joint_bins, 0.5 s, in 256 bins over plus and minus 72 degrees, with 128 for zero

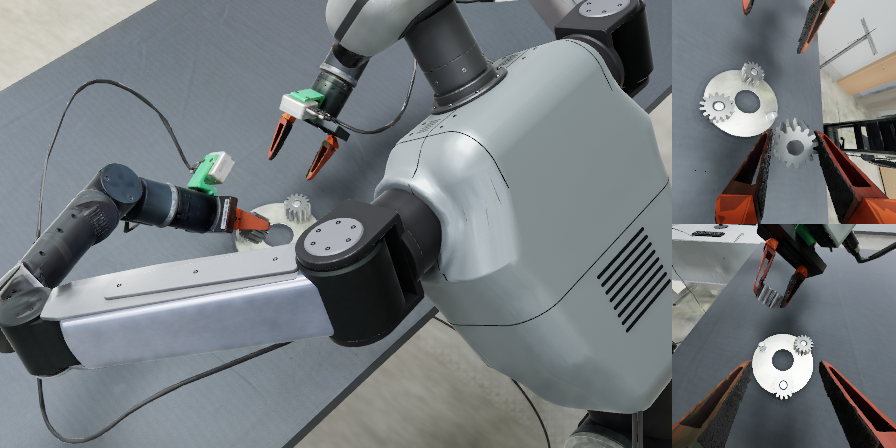R joints 19 136 -64 8 -35 -39, 366 -51 128, -7 81 -58, 100 9 1, 63. L joints -20 139 -75 -30 53 27, 329 79 117, -38 -71 -60, -81 -5 58, 42. Camera -390 706 1218, 43 -49 -76, -75 -66 0

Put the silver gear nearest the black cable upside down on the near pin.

118 126 111 213 134 37 175 134 134 109 88 125 144 0
